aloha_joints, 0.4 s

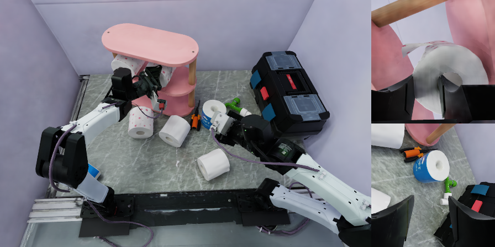R joints 44 43 43 -29 13 -36, 233 -157 226, 77 44 -45, 63 -49 61, 55. L joints -18 91 62 14 32 113, 459 90 279, 62 -76 -19, 9 30 -95, 32. Camera -155 12 860, 53 -3 -85, -4 -100 1
[-0.316, 1.588, 1.076, 0.245, 0.564, 1.965, 0.37, 0.770, 0.758, 0.751, -0.503, 0.231, -0.633, 0.63]

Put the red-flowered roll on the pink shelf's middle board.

[-0.271, 1.610, 1.023, 0.432, 0.672, 1.749, 0.00, 0.770, 0.758, 0.751, -0.503, 0.231, -0.633, 0.63]
